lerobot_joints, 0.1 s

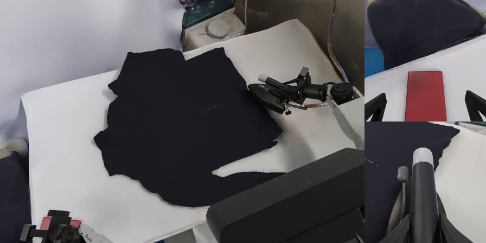R joints 24 -43 -19 99 -25 -21 46, 486 -468 133, 68 49 -55, 57 -82 -4, 32. L joints -26 -2 30 -121 38 36 -46, 304 564 92, 36 70 -62, 89 -45 0, 89. Camera 174 107 992, 35 -14 -93, -36 -93 0
{"right_j1.pos": 24.3, "right_j2.pos": -42.8, "right_j3.pos": -19.3, "right_j4.pos": 99.1, "right_j5.pos": -24.5, "right_j6.pos": -21.3, "right_j7.pos": 45.7, "right_grip.pos": 35, "left_j1.pos": -26.2, "left_j2.pos": -2.0, "left_j3.pos": 29.8, "left_j4.pos": -120.5, "left_j5.pos": 38.0, "left_j6.pos": 35.9, "left_j7.pos": -46.1, "left_grip.pos": 99}

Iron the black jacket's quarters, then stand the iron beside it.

{"right_j1.pos": 24.3, "right_j2.pos": -45.9, "right_j3.pos": -16.3, "right_j4.pos": 99.5, "right_j5.pos": -24.0, "right_j6.pos": -17.4, "right_j7.pos": 51.5, "right_grip.pos": 0, "left_j1.pos": -25.7, "left_j2.pos": -1.8, "left_j3.pos": 29.6, "left_j4.pos": -122.8, "left_j5.pos": 38.2, "left_j6.pos": 38.6, "left_j7.pos": -46.5, "left_grip.pos": 100}
